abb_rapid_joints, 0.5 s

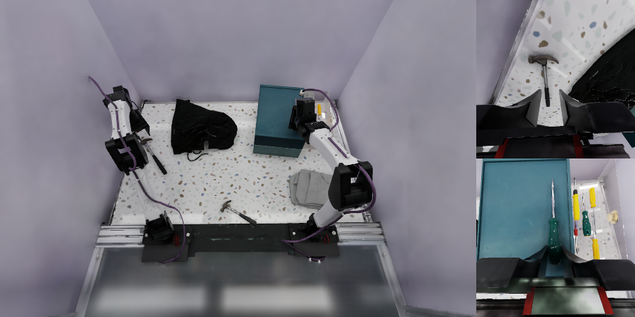R joints 10 93 73 -16 16 12, 454 -260 182, 80 -13 -58, -16 -99 0, 29. L joints 20 140 138 -78 -1 -17, 451 464 98, 16 8 -98, 61 -79 3, 38. Camera -173 12 964, 49 0 -87, -1 -100 0
T_ROB_R: MoveAbsJ [10.3,93.1,72.7,-16.5,16.0,11.8], vmax, fine, tool0;
T_ROB_R: g_MoveTo 28.9;
T_ROB_L: MoveAbsJ [20.1,139.6,138.3,-78.2,-1.0,-17.1], vmax, fine, tool0;
T_ROB_L: g_MoveTo 37.5;

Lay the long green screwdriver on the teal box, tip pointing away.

T_ROB_R: g_MoveTo 0.0;
T_ROB_L: MoveAbsJ [21.0,142.1,138.7,-78.8,-1.6,-16.0], vmax, fine, tool0;
T_ROB_L: g_MoveTo 36.4;
